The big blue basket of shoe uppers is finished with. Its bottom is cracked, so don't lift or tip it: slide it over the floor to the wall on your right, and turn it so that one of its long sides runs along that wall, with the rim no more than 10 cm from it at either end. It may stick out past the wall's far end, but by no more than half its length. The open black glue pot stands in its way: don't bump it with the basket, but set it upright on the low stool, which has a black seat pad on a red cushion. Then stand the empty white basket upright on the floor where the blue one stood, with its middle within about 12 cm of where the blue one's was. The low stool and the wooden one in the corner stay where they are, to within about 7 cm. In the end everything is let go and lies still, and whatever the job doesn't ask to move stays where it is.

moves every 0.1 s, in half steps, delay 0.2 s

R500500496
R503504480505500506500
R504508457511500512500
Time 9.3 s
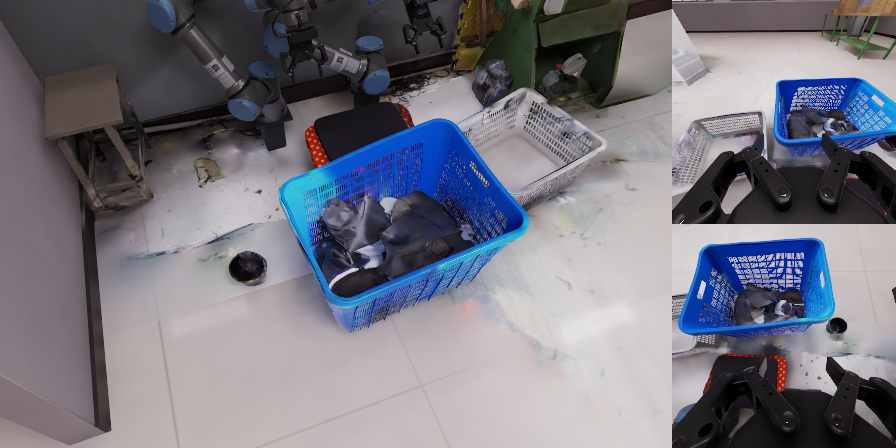C554 R473757577518588455406501465088 L577757615529554421406500465087

R506516429516500517500
R501528402521500518500
R495542374525500518500
R478560347531500515500
R455578325534498509500
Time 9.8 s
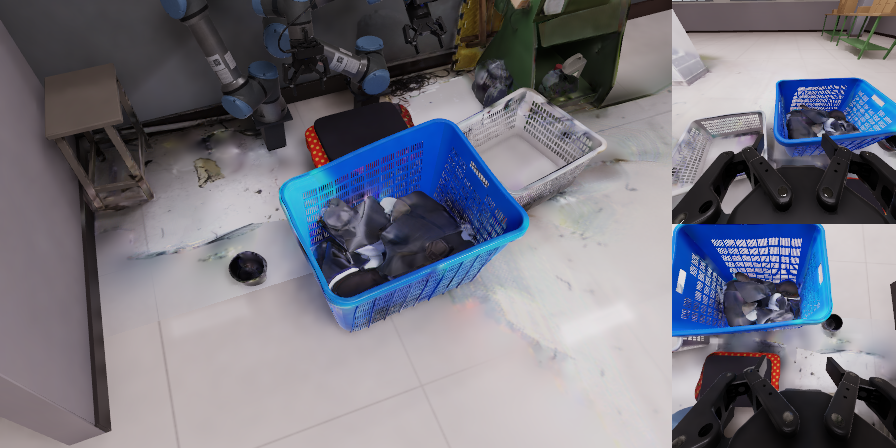C554 R473760563508593465406495465088 L577757615529554421406500465087

R426598313535500502500
R398614310534500496500
R372626317529502491500
R354630335527502486500
R350626360521502484500
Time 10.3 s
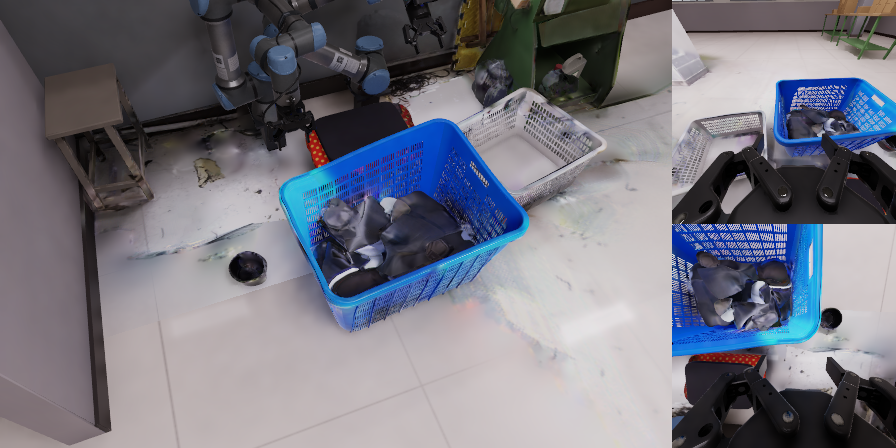C554 R458781523504600491407501464088 L577757615529554421406500465087

R359614391517502484500
R386590424511502487500
R427558455507502492500
R469524480
R493506495
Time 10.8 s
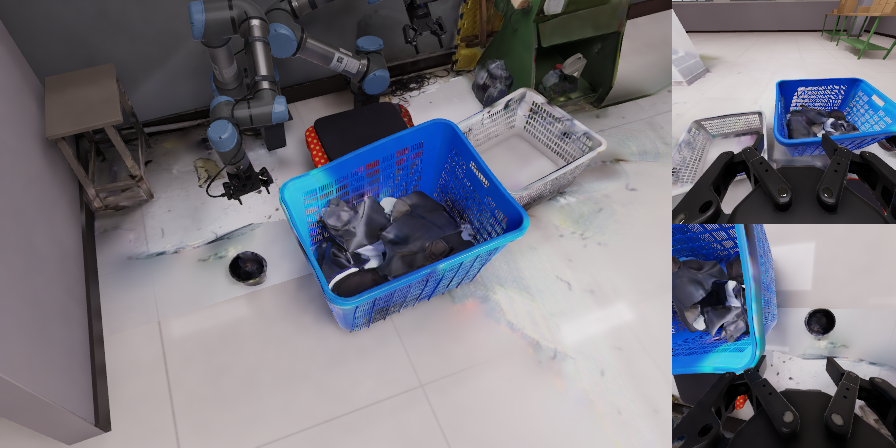C554 R429805497514599505407515467088 L577757615529554421406500465087

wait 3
L505500502
L519498506503500501500
L542494512504498503500
L569492520505496502500
L593494526508496503500
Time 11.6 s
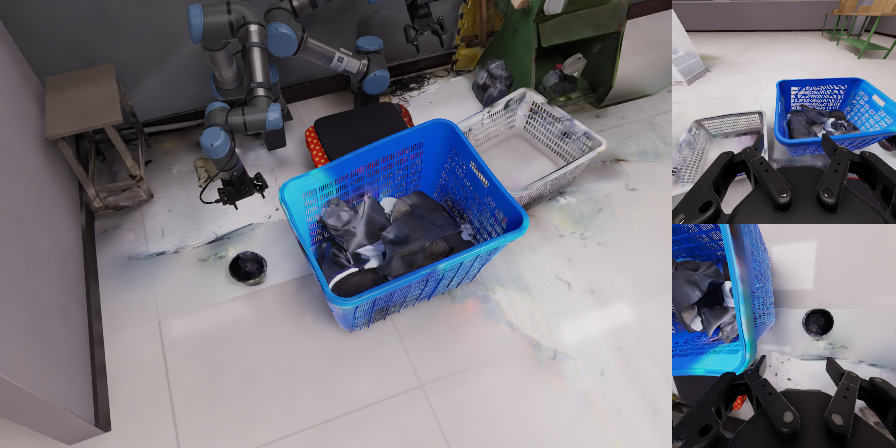C554 R425808495516599506407517467088 L579757616529555422406500465087

L614498533511494503500
L633506538512494505500
L652516544512492505500
L669528551514494506500
L681544556514494506500
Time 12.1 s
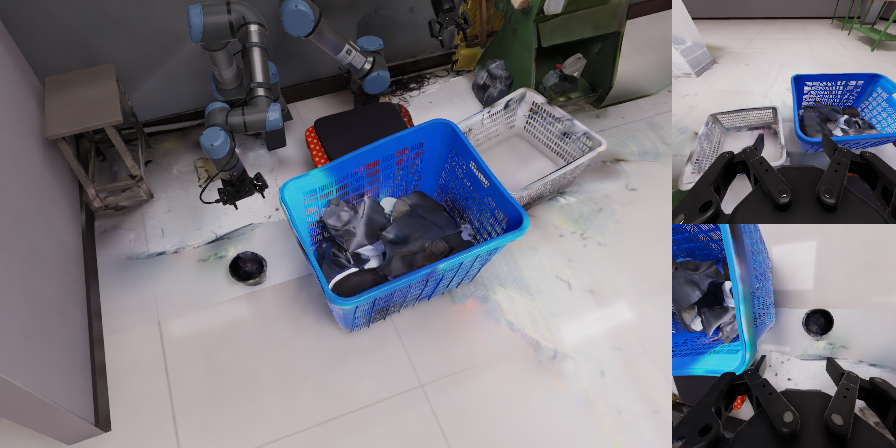C554 R425808495516599506407517467088 L603756623531561427408500461087

L688562562514492506500
L694580563516492505500
L695598567517492507500
L691616567517492507500
L680632568514492506500
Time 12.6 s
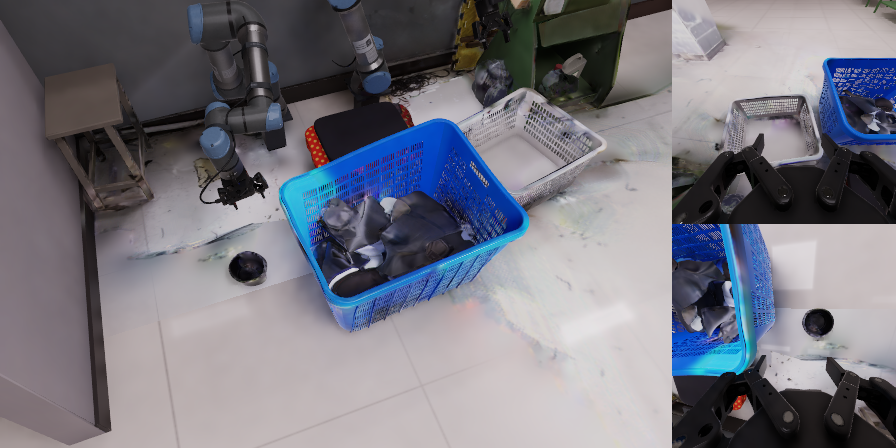C554 R425808495516599506407517467088 L645769636532571437410501456087

L668644565514492506500
L653650564514494506500
L637654559514494506500
L619650555512494505500
L599642547512494505500
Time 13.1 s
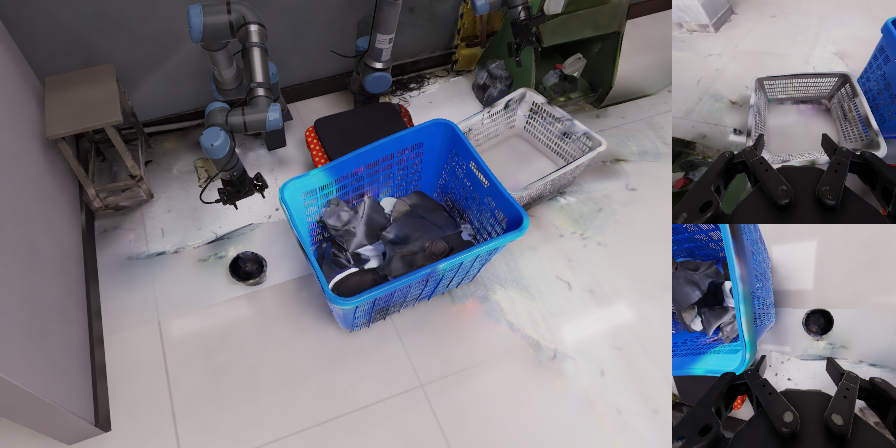C554 R425808495516599506407517467088 L684801651531579448413502451087

L579628542509496504500
L561608534509496504500
L543582525505498502500
L526550516
L510522506
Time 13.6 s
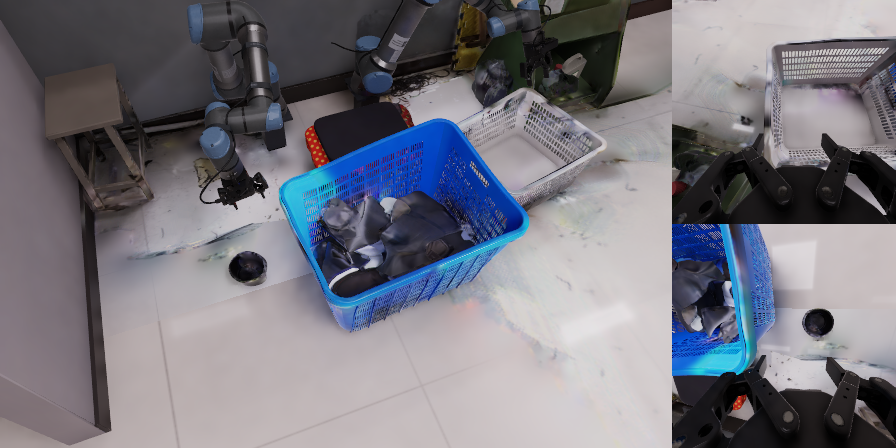C554 R425808495516599506407517467088 L704830660530584455415503448087

L504506503
hold
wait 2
R487528484
R454604452
R410704419
